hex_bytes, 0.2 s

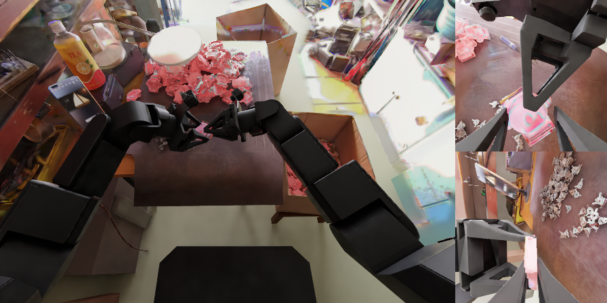R -52 445 326, -95 32 -2, 32 94 13, 11. L -73 445 320, 70 66 29, 38 -1 -92, 51. Base. Camera 921, 0 86 50, 100 0 0

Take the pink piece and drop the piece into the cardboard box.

800800800800800800FFF8008008008008008003C9800800800
